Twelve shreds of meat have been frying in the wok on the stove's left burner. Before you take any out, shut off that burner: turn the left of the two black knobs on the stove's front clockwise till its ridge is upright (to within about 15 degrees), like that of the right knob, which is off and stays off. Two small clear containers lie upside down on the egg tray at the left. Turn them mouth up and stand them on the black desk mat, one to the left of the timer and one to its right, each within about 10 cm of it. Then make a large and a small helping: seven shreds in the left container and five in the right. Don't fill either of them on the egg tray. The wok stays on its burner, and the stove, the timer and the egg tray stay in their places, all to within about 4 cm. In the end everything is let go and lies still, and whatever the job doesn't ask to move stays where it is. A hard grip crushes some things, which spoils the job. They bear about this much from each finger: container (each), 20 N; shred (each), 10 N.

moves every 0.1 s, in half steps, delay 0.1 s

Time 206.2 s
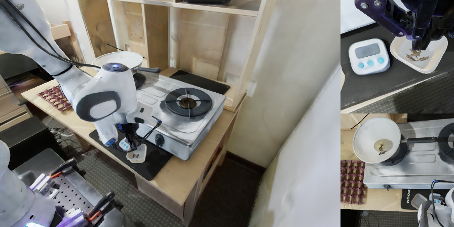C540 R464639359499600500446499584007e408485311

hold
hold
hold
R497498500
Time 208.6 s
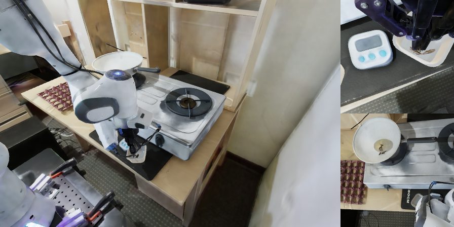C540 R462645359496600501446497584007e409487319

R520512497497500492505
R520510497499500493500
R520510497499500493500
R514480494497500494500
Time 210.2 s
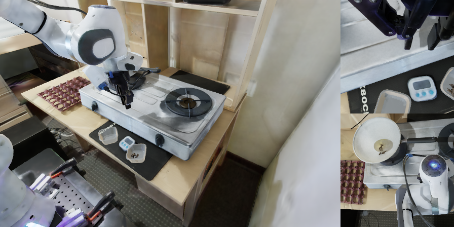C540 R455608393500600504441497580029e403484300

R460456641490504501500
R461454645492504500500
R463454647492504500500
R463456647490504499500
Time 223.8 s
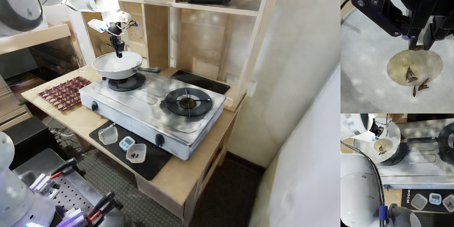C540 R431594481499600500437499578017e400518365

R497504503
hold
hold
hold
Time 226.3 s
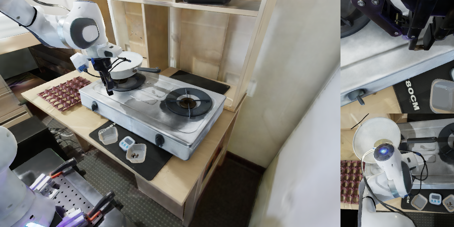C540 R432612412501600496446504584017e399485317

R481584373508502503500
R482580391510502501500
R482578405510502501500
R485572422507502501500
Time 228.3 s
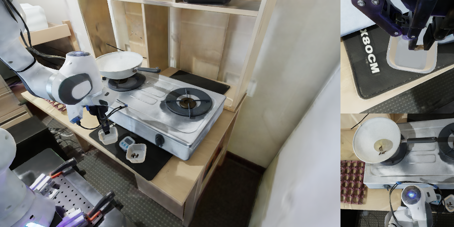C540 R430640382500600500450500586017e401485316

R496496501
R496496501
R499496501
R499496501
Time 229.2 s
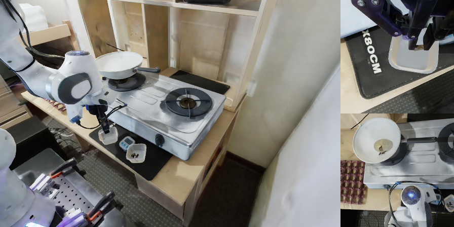C540 R429639383499600500449499586017e401485315

R501528501
R503536506
R507544507
R510544507497496494500
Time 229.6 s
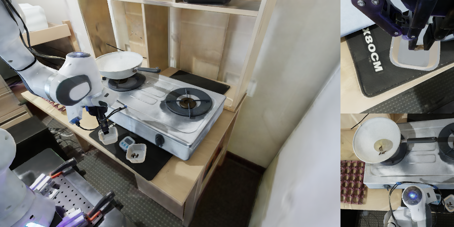C540 R429640383498600501451498587017e401485316

R511540509497496494500
R513530510497496494500
R513522510
R514516511497498497506
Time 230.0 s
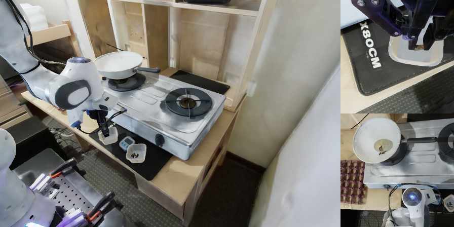C540 R428644382498600501450498587017e400487322

R513512510497498497506
R511510511
R513510510
R508482506
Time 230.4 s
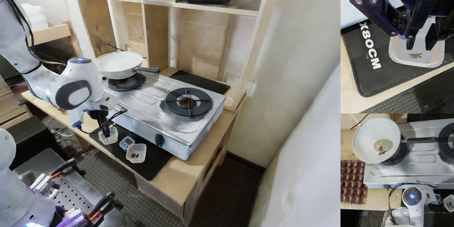C540 R429645383499600501450499587023e400487323

R504452501
R501406507497500500500
R493368516499504504500
R488348545500506508500
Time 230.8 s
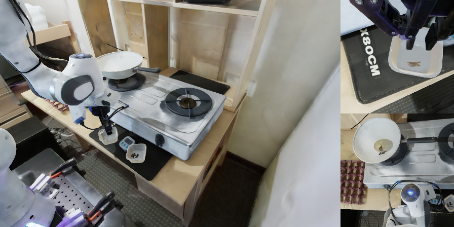C540 R431640385501600499448501586023e401486319

R487344566499508510500
R490360586497508508490
R490380600494508508490
R487400614491510508492
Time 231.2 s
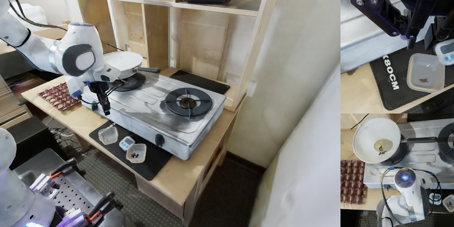C540 R431621394497600500449498586021e402484306

R487414623490510510500
R492424631489510508500
R497432636487508507500
R498438640486508508500
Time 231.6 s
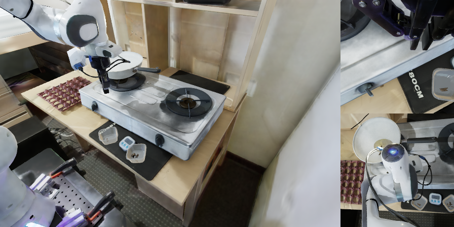C540 R429604414491600500453495588013e400485313

R496442644486506508500
R494454650486506508500
R491464656486506508500
R488484658487506510500
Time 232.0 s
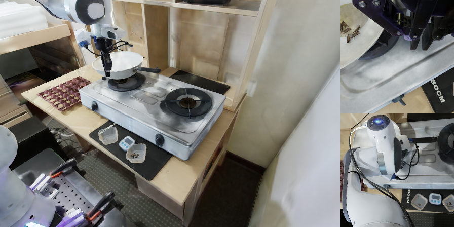C540 R427595434485599498456496590013e398490329

R488498661487506510500
R488514658487508510500
R488524656486508508500
R489540637486510508500
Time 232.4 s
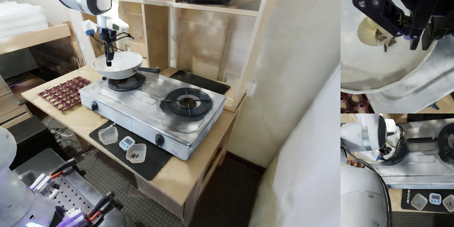C540 R423594456479598495458495591013e397502349

R490552620487510507500
R492564589489510503500
R495568564490508501500
R496560538492508500500
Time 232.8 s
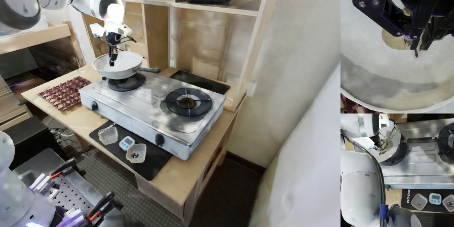C540 R420604473474596492459497591013e400519365

R493548521493508499500
R493530510494508500500
R493516504496508499500
R497504503497508497500
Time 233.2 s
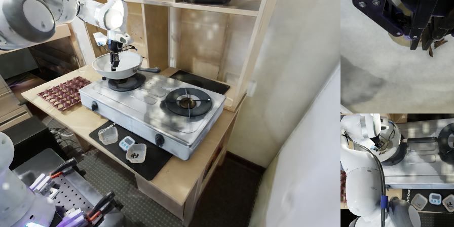C540 R419614476473596490459498591013e401527370

R500498503499508496500
R501496504500508497500
R501496504500508497500
R500498503500508497500
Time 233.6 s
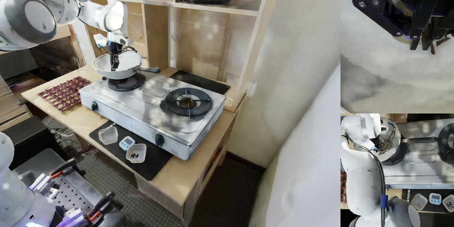C540 R418616476473596489459499591013e401528370

R500498503499508496500
R501498501499508496500
R501498501499508496500
R501498501499508496500
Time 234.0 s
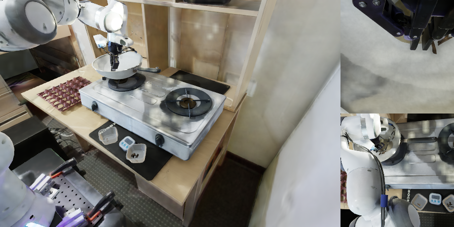C540 R418616476473596489459499591013e401529371

R501496501499508496500
R501496501500508497500
R501494501500508497500
R501492501500508497500
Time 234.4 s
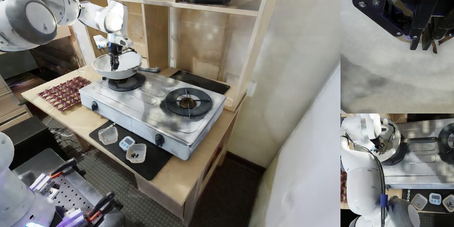C540 R418617476473596489459499591013e401529371

R501492499499508496500
R501492499499508496500
R501492499499508496500
R500492497500506497500
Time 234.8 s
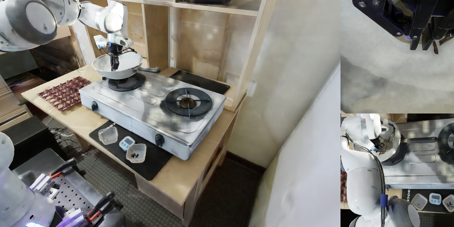C540 R418617476473596490461499592013e401529371

R500492497
R500494494
R499494493
R501496493
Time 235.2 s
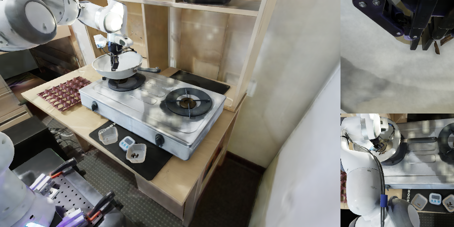C540 R418617477473596491463499593013e401528371

R503498494
R504500496
R506502497
R504502499
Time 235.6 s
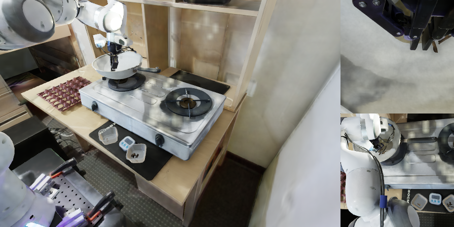C540 R418616476473596491463499593013e401527370

hold
hold
hold
hold
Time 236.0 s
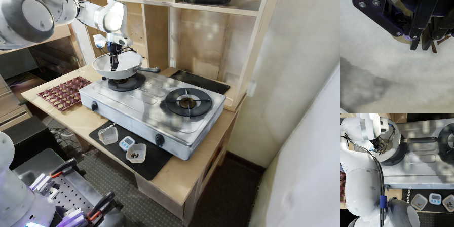C540 R418616476474596490463499593013e401527370

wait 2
R499506501
R497512500
R497512500
R497516500
R497520500
R497516500
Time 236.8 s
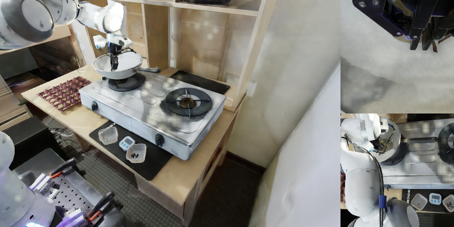C540 R418617476474596490463499593013e400527370

R499514501
R497510503
R497508503
R499506504
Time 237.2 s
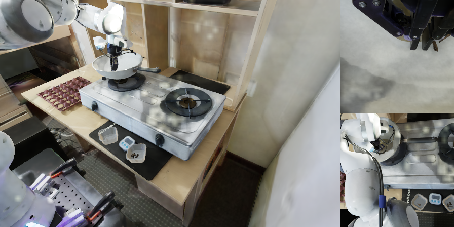C540 R418618475474596490463500593013e400527370

R500506503
R500506503
R500506503
R500506503
R500506503
R499504504
R499500504
R499498504
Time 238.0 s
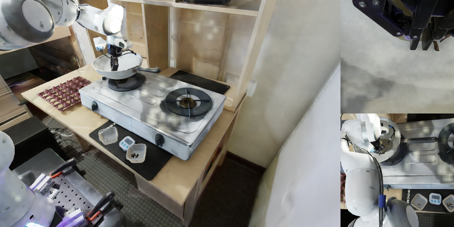C540 R418619475474596490463500593013e400527370

R499496504
R499496504
R499498504
hold
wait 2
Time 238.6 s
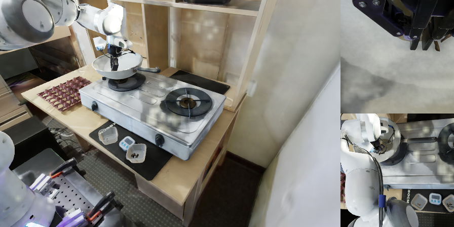C540 R418619476474596490463499593013e400528370

R506502503499500496500
R511502506500500492500
R517502509503500486500
R524504510504500479500
R527504507506500475500
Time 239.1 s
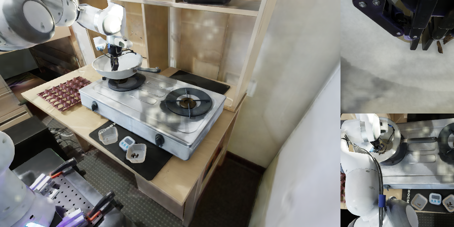C540 R418619477476597492462498593013e400528371

R525504506506500472500
R524504502504502473500
R524502496503504472500
R525500494504504473500
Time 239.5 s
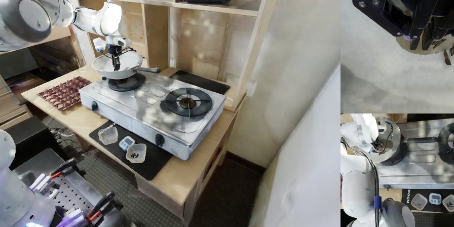C540 R421620481485599496460498592013e398528371

R525500492506504472500
R526500489504504479500
R526500486501506484500
R527500485500506489500
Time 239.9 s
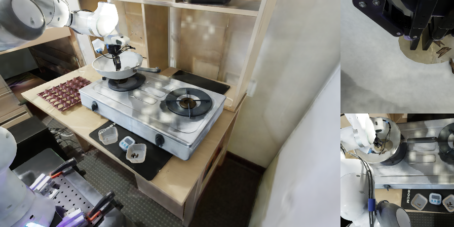C540 R424620483495600500460498592013e394527371

R530500487497506492500
R530500490499504493500
R530500493497504494500
R525500494497504494500
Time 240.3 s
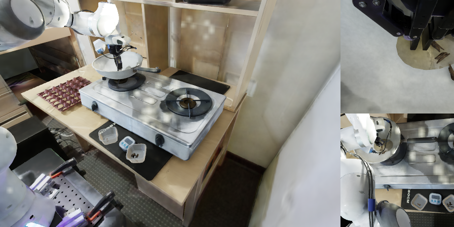C540 R426620484497600501461498592013e394527370

R520500494497502494500
R514476494497502494500
R509454494497502494500
R510422493497502494500
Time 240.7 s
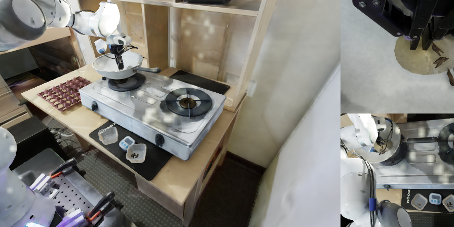C540 R428619484497600501461498592013e395527370

R507398487496502496500
R507388482494504497500
R507386479494504497500
R509404477493504496500
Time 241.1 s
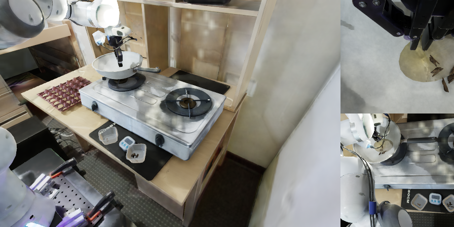C540 R428608486498600503460497592013e396525369

R509422477493506496500
R507446479493506496500
R507462479493506496500
R507476479493506496500
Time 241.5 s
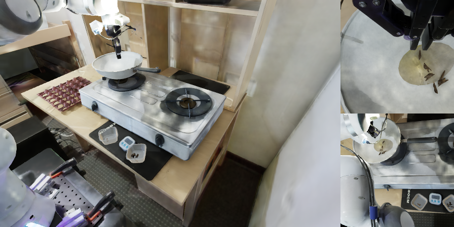C540 R428597486498600503460497592013e396523368

R507484479494506497500
R507488479494506497500
R507488479494506497500
R507488479494504497500
R506488480494504497500
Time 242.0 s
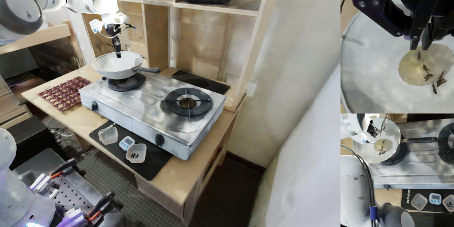C540 R429596485499600502460497592013e397523368

R504488482494504497500
R501490484
R499494490
R497498494
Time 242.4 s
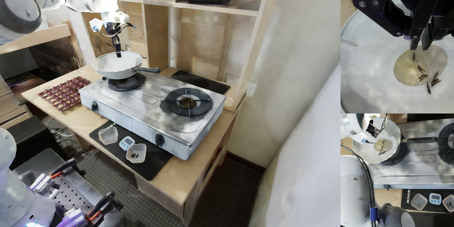C540 R429595483500600500462500592013e397522368

R497502497
R497504497
R499504499
R499504499
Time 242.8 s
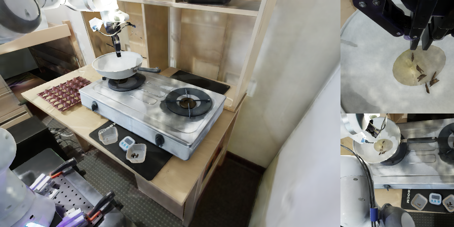C540 R429594483500600500462500593013e397522368

hold
hold
hold
hold
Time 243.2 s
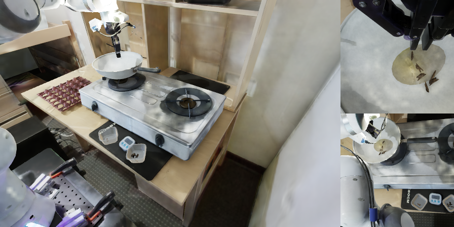C540 R429595483500600499462501593013e396522367

hold
R500512497501486501506
R500526494501470501506
R500538492501456501500
R500544492501450501500
R497546492501446501500
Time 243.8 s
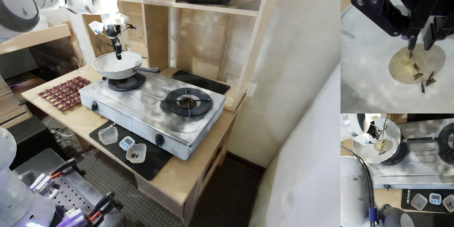C540 R430598481500600498452501587019e396521367

R496546490504444501500
R496544490504444501500
R497544489503444503500
R497548492503450503500
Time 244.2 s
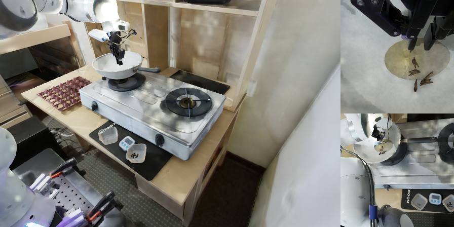C540 R429605479501600498431502572019e395520366

R499552493503458503500
R501550499504470504500
R503546503504480504500
R504534507506488503500
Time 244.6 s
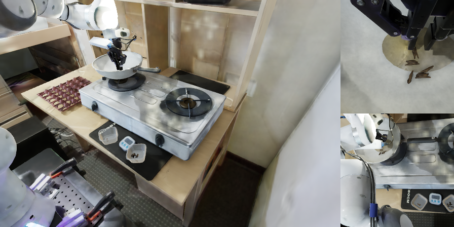C540 R429613477501600498419502559019e395519366

R504526510506492503500
R506516511506494503500
R506508511504494501500
R506504514504496501500
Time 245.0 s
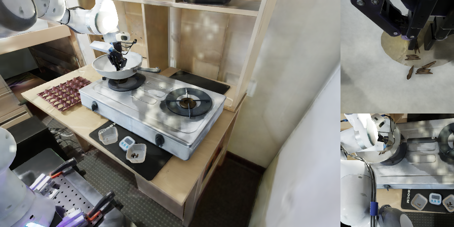C540 R428616477501600498418502557019e395520366

R506502514504496501500
R506502514504496501500
R506502514504496501500
R507502513504496501500
R507502510
